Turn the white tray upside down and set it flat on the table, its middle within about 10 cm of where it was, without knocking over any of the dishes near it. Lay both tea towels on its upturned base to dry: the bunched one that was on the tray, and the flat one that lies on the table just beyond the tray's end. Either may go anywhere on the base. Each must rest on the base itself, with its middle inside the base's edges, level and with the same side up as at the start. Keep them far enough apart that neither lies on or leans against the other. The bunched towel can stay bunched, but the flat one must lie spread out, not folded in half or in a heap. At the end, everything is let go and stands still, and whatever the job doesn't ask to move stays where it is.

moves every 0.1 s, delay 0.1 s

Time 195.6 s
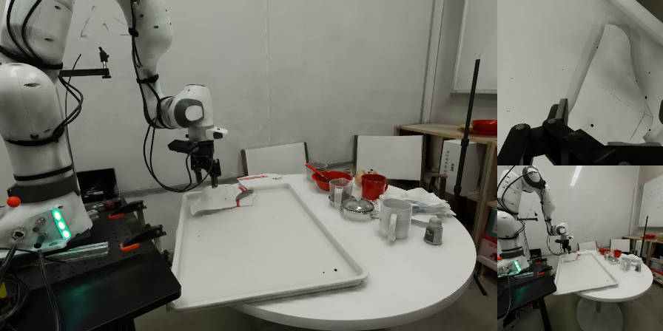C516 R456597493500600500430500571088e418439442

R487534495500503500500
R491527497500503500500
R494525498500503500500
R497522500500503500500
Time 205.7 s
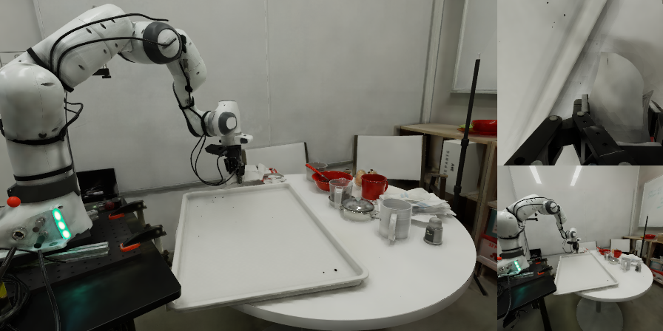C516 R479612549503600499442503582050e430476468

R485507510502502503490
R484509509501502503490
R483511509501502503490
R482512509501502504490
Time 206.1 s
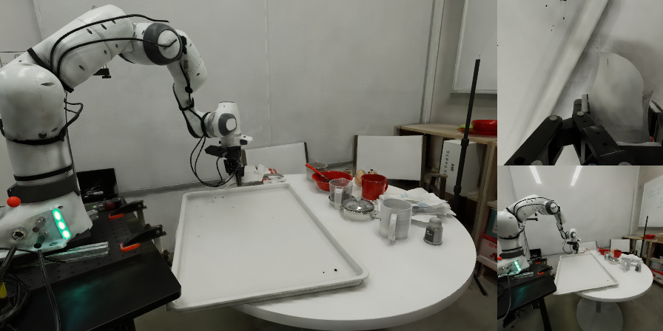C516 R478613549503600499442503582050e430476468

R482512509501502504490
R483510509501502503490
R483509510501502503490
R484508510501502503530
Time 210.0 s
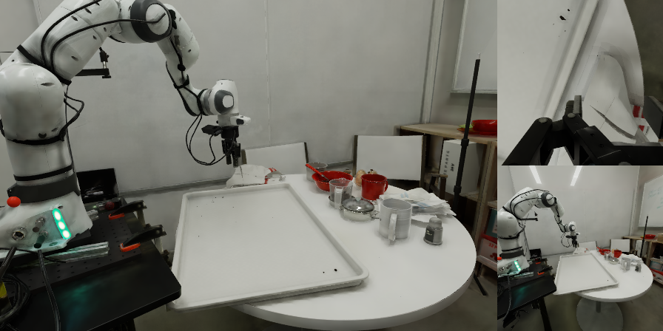C516 R477591547501600497453504588063e425462464

R508509479495519497488
R507508485495517497486
R506505490496515497489
R505504493497513497491
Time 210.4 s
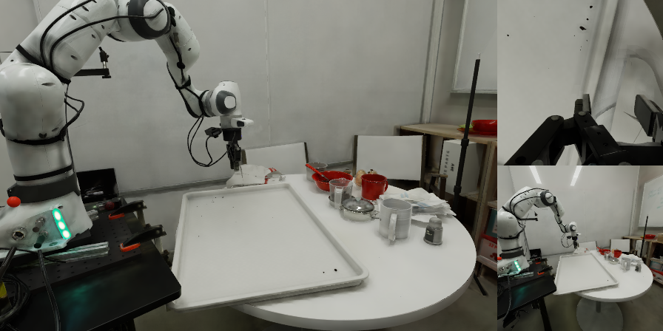C516 R480593539501600491467509594043e425461463

R505503494497512497500
R504503495497510498500
R504503495497510498496
R505503496497510498500
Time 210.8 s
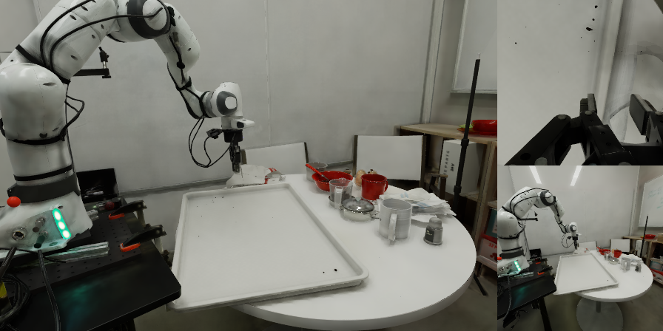C516 R481594536501599489476511597038e425461463

R505504496497510498500
R504503499498507498500
R502503502498506498500
R501503503499504498500
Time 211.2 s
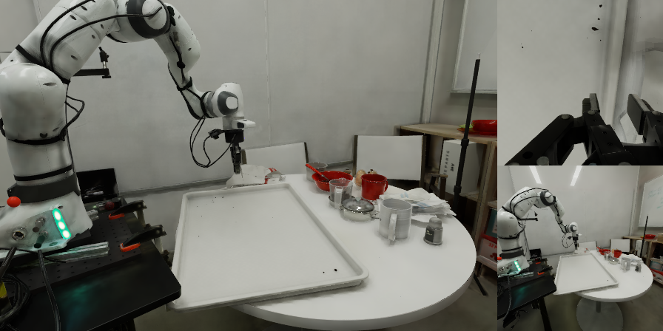C516 R482594534501599487481513597034e425461463

R501503504499504498500
R501503504499504498500
R502502504499504498500
R501502504499503499500
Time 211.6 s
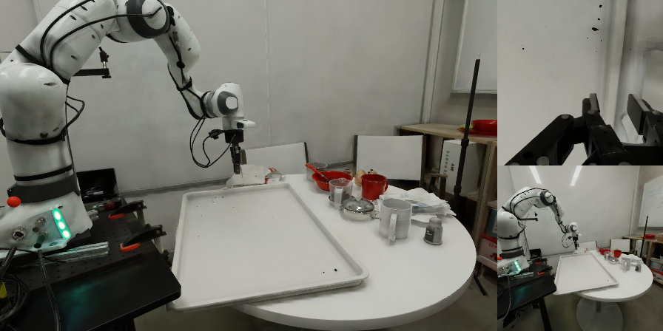C516 R482595534502599486483514598034e424461464

R502502504
R503502503
R504502503
R503503502
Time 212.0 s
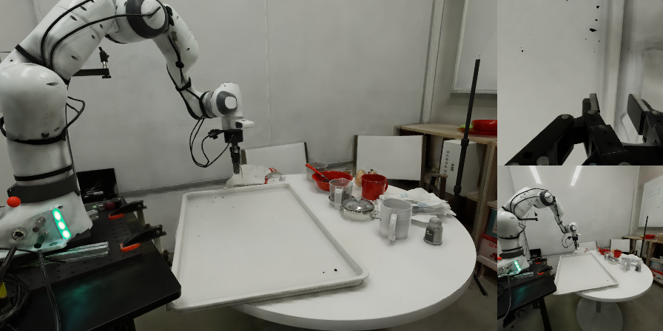C516 R482595535502599486485514598034e424461465

R502502502
R501502501
hold
hold
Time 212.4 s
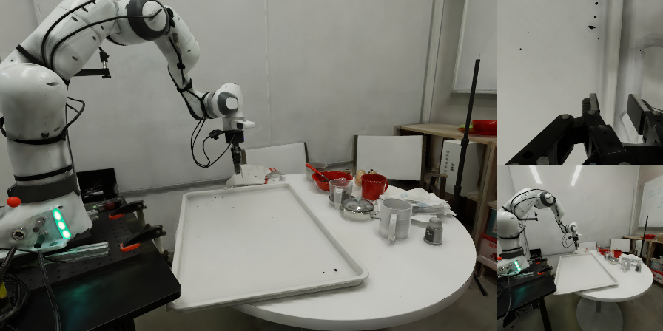C516 R482595535502599486485515598034e424462465

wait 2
R499509499
R499518498498499500500
R500530498497499499500
R501536498497499499500
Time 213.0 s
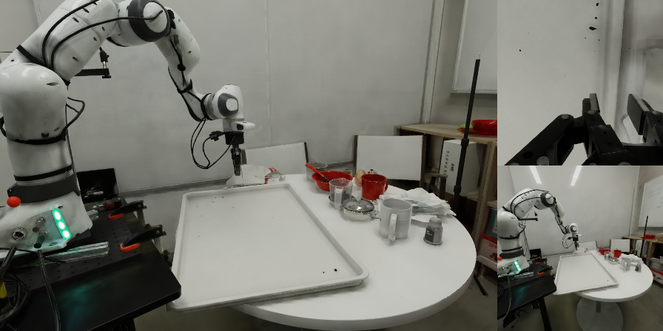C516 R482598534501599484485516598034e425465466

R503536500497499498500
R504527501498500497500
R506522502499500497500
R507517503499499497500
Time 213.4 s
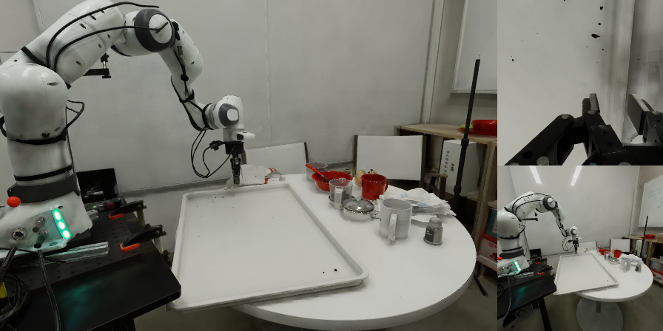C516 R481608533500598481485519597034e426470469

R507515503500499497500
R506514502500499496500
R506511502500499496500
R506511502500499496500
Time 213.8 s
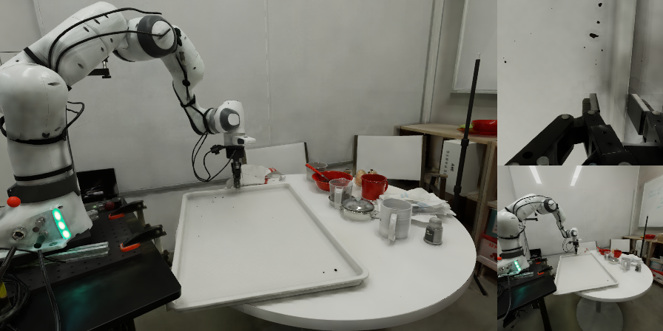C516 R481612533500598480485519597035e426473470

R506510502501499497500
R506511501501499497500
R506510501501499497500
R506508501501499497500
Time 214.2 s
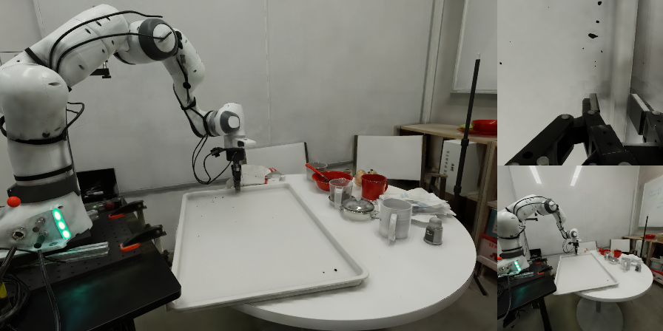C516 R481614533500598480485520597035e427475471

R505505502501499497500
R505503502501499497500
R505502502501499497500
R504502501501499497500
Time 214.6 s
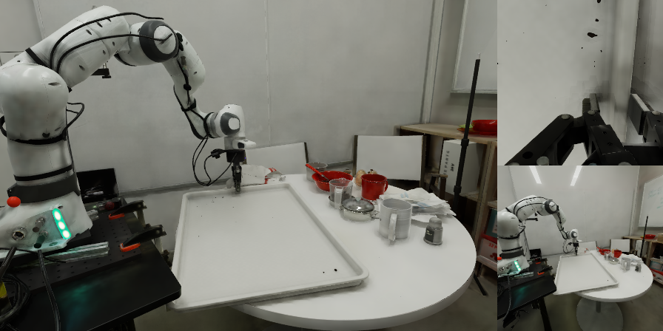C516 R481615533500598481485519597035e427476471

R503502500
hold
hold
hold
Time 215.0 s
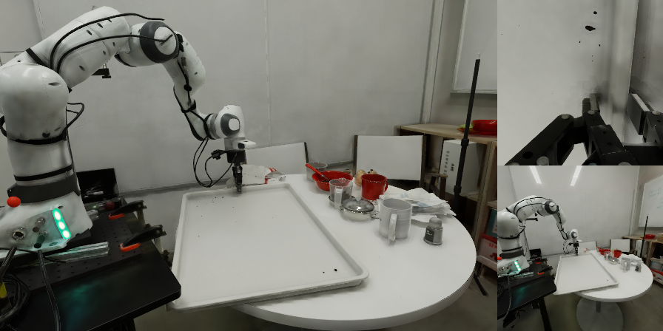C516 R483616534503598481485519597035e427476471

R499499499
R499499499
R499499499
R499499499
R499499499
R499499499
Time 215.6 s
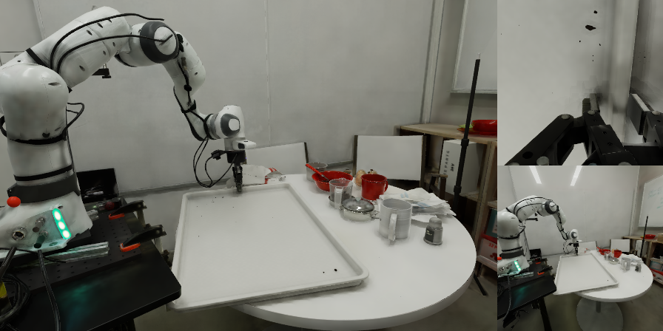C516 R483616534503598481485519597035e427476471

R499499499
R499499499
R499498499
R499498499
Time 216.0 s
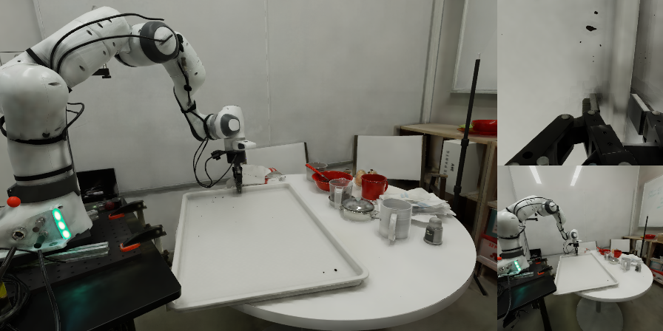C516 R483616534503598481485519597035e427476471

R499498499
R499498500
R499498500
R499498500
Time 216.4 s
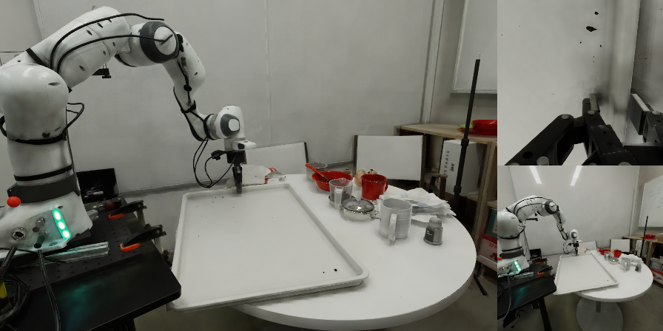C516 R483616534503598481485519597035e427476471

hold
hold
hold
hold
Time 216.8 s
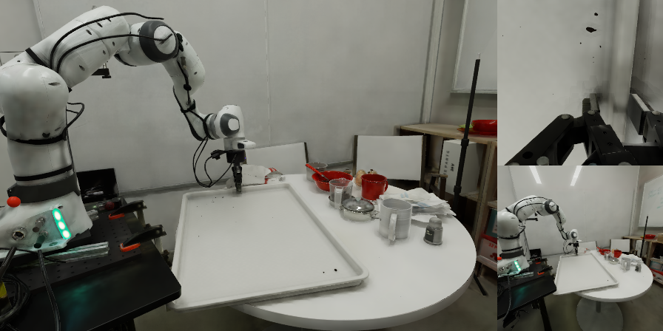C516 R482615534503598481485519597035e427476471

hold
R500500500499500500466
R500500500499500500466
R500500500499500500468
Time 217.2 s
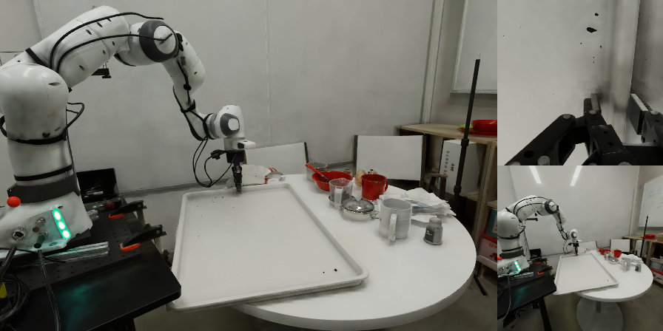C516 R482615534503598481485519597023e427476471

R500500500500500500478
R501500498499500500487
R502500498500500500489
R502500498500500500489
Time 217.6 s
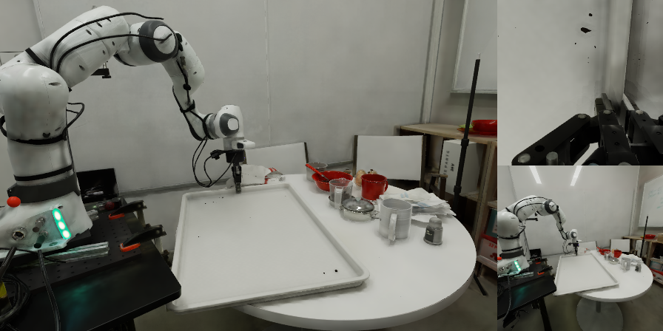C516 R482615534503598481485519597012e426476471

R502500498500500500489
R502500498
R502500498
R502500498
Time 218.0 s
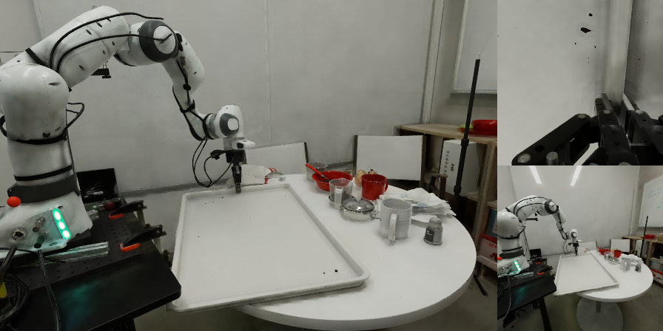C516 R482615534503598481485519597012e426476471

R502500498
R502500498
R501501498
R500501499
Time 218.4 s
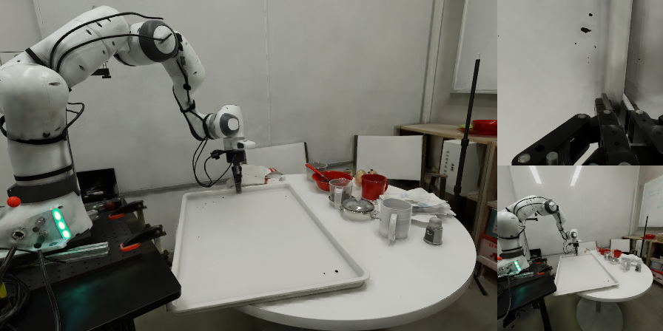C516 R483615533503598481485519597012e427476471

R499501501
R499501501
hold
hold
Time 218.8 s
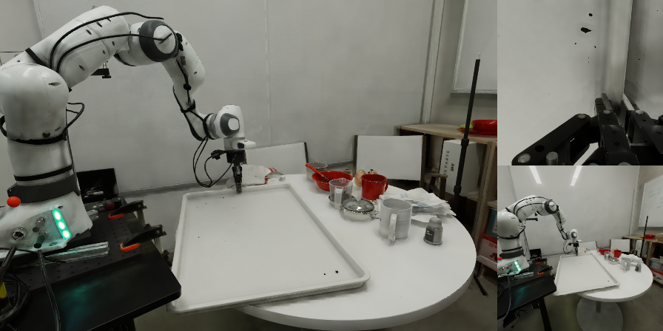C516 R483615533503598481485519597012e427475471

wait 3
R498489497502499501490
R497478493504499501490
R496456493508498502490
R495435494511498502490
R495417497514498503490
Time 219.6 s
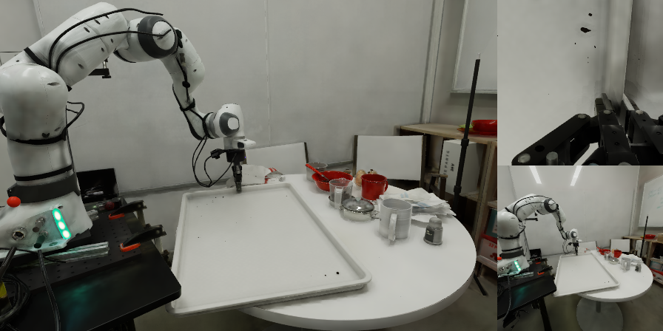C516 R483612532503599484485516598012e427472468

R494430498511498503490
R491426500512498503490
R489425504513498503490
R489418508516498504490
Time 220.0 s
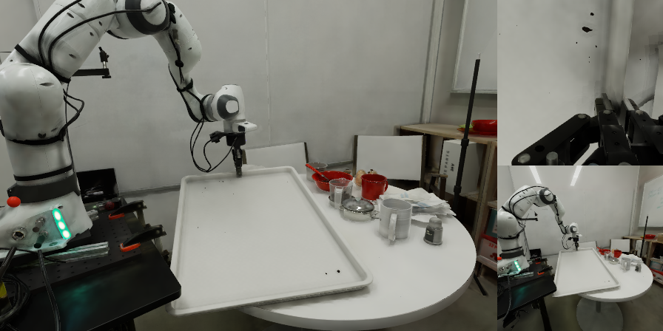C516 R484592530502600495484506599012e425456458

R490411511517498504490
R491429510514498503490
R491428510514498502490
R490426511514498503490
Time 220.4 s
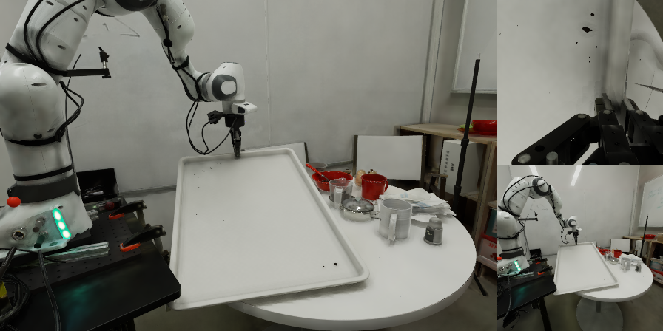C516 R483573531499600507483493598012e421445448

R491418513516497503490
R491410515517497504490
R492428512514497503490
R491426512514497503490
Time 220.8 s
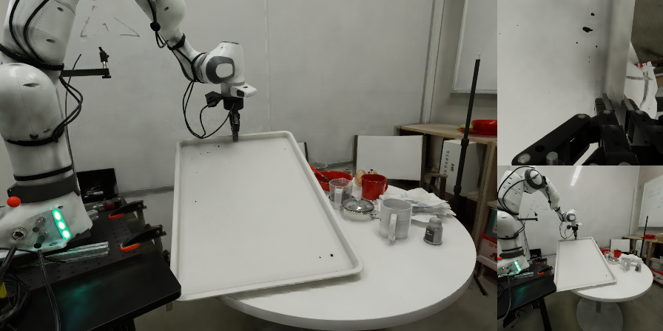C516 R482554533496598519482480596012e416437441

R491424513515497503490
R491416516517497503490
R492430514514497503490
R492426515515497503490
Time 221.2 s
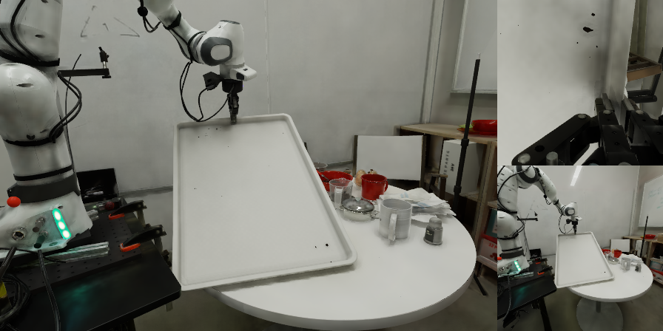C516 R482538534493595530481469593012e410432434

R491422517516497503490
R492413520519496504490
R493427518516497503490
R494421520517496503490
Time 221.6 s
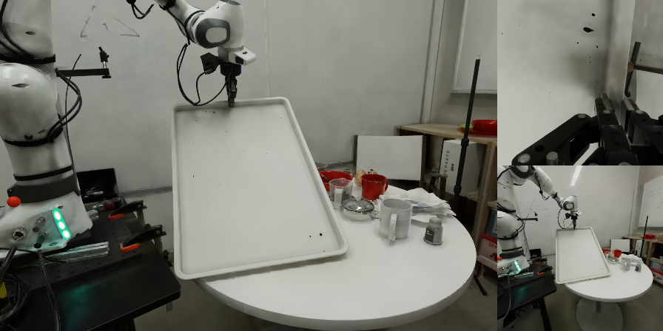C516 R480524535491591539481460589012e405428430

R494417523519496503490
R496431522516496503490
R496423523519496503490
R495419524521496504490
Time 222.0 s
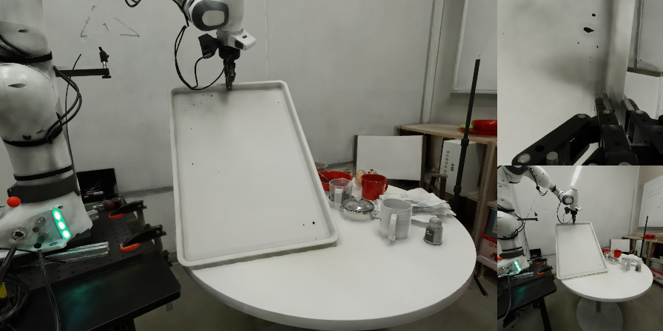C516 R479507537487586550480448583012e400426427

R496431522518497503490
R496425522520496504490
R496421523522496504490
R496412524526496505490
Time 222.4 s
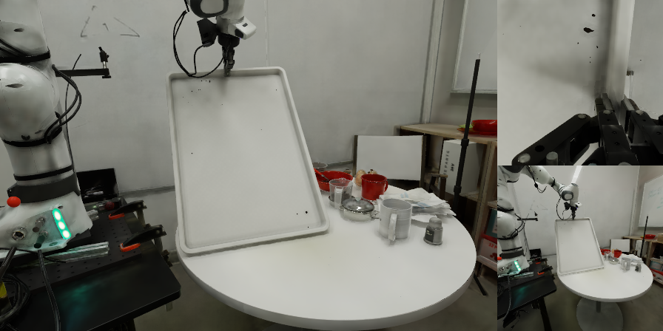C516 R478494540482577561481437575012e398425425

R498425520521497504490
R498426519522497504490
R498426518524497505490
R498426518527497506490
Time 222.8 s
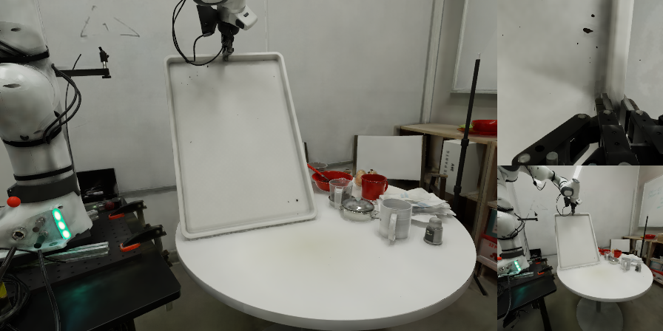C516 R477482543478567571483426565012e397425423

R499427517528497506490
R499432515527497505490
R499437514526498504490
R499442513525498504490
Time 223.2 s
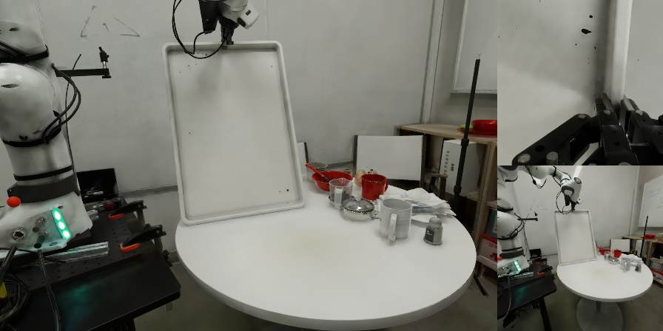C516 R477470545472548583488413547011e397424422

R499447511524499504490
R500453509522499504490
R500456507520500503490
R501460506516500502490
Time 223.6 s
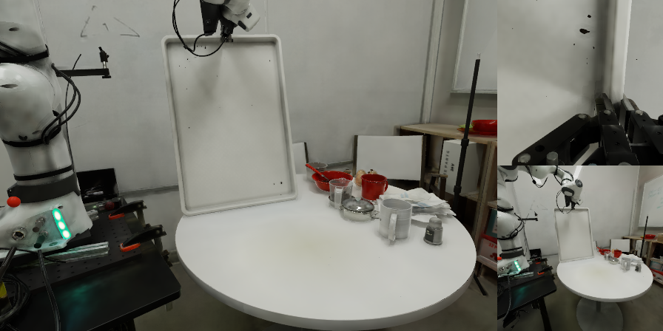C516 R476465546470535589492406534011e397424422

R501462506513500501490
R500463506511500501490
R500463507511500500490
R500464507510500500490
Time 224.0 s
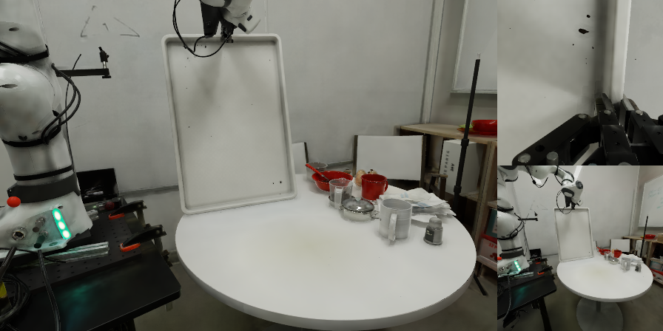C516 R476464546470532590492405531011e397424422

R500466506509500500490
R502472504506500500490
R502479502504500500490
R502488501
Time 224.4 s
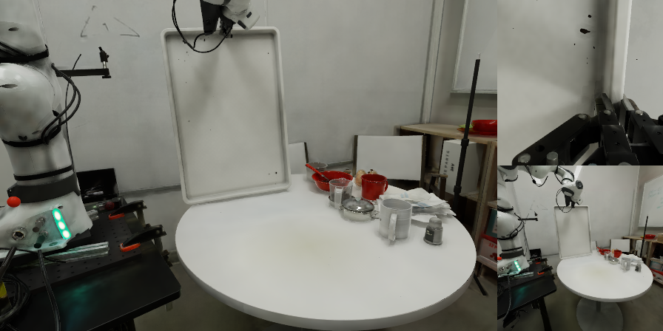C516 R476456548469525592492403523011e397424422

R502497500
R502502500
R501503501
R500503501
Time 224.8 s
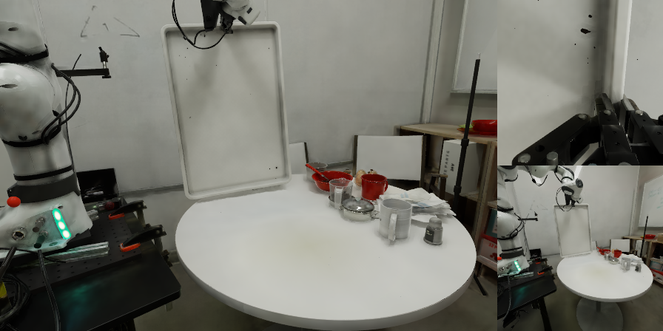C516 R476454548470524592492403522011e397424422

R500503501
R500503501
R501510498
R502516495
R501521495
R501524495
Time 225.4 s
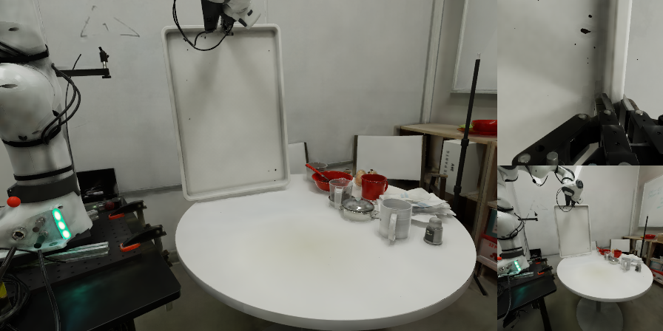C516 R477458547470524592494403523011e397424422

R504518485504500500490
R507510475507500500490
R512509462508501501490
R514510453509501501490
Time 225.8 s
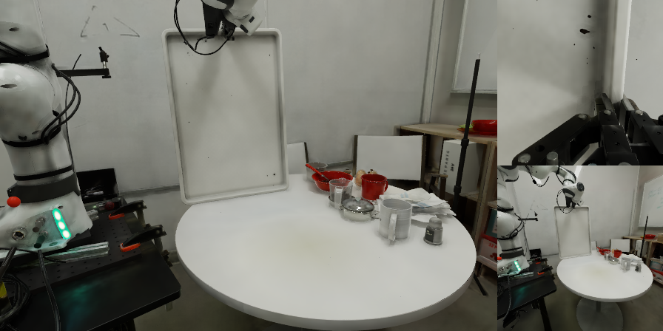C516 R479459543468519593496402519011e398424421

R514511450509501501490
R512512449508501501490
R511514450507501501490
R511514451507502501490
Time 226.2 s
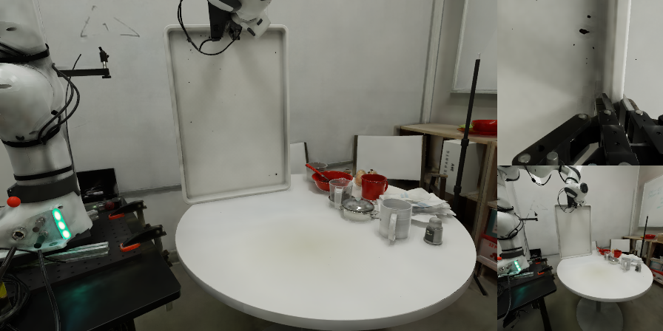C516 R484458528467509594499400509011e399424418

R506515465504502500490
R507515465504502500490
R507515463504502500490
R509515457504502500490
